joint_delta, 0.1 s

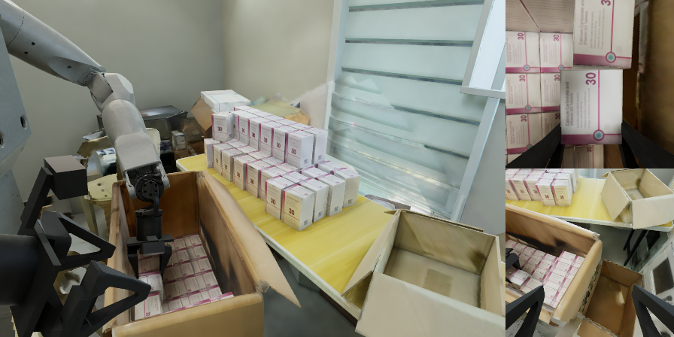R joints 42 -25 -39 132 -20 -37 44, 350 -405 220, 76 37 -53, 44 -90 -1, 89. L joints 48 29 -98 -96 42 48 16, 348 -91 -70, -12 -38 -92, -98 -8 16, 49. Camera 407 -699 457, 28 87 -40, 95 -30 0

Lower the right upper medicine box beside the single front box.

R500500500500500500500499 L495497502507501498500495
